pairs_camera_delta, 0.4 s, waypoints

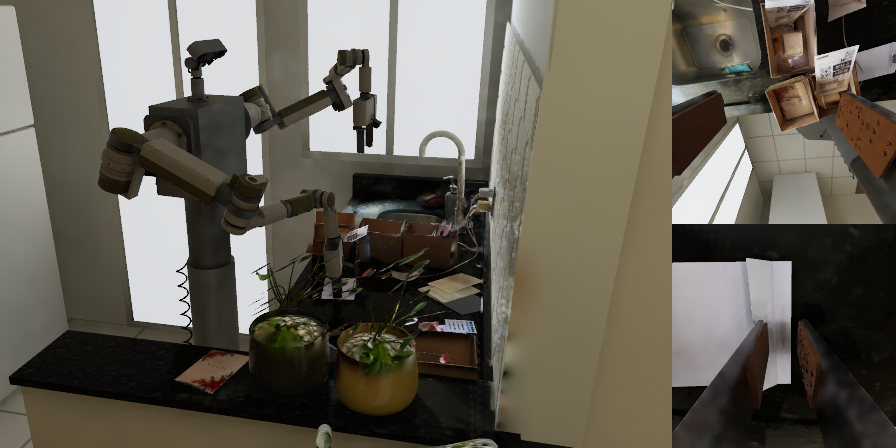R 5 210 1897, 9 94 33, -7 34 -94, 21. L 100 -269 2119, 1 93 36, -35 34 -87, 84. Camera 872, 0 -94 -34

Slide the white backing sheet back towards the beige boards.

R: position x=+0 y=+8 z=+1 rotation rx=+0.0 ry=-0.2 rz=+0.0 grip=-1
